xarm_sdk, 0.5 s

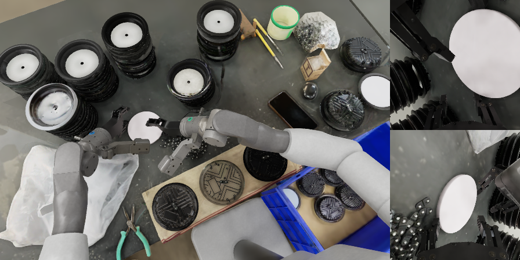R 558 168 38, 50 55 -67, 45 49 75, 62. L 640 246 34, 56 -49 -67, -51 44 -74, 44. Camera 267 159 790, 30 -12 -95, -41 -91 -1
right.set_servo_cartesian([557.8, 168.0, 37.8, 131.8, -0.4, 137.5])
right.set_gripper_position(722)
left.set_servo_cartesian([640.5, 246.2, 33.5, -132.0, -0.2, -131.0])
left.set_gripper_position(511)

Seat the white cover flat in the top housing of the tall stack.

right.set_servo_cartesian([560.0, 171.5, 37.9, 132.0, -0.1, 137.7])
right.set_gripper_position(732)
left.set_servo_cartesian([636.9, 244.7, 34.0, -132.1, -0.2, -131.0])
left.set_gripper_position(521)
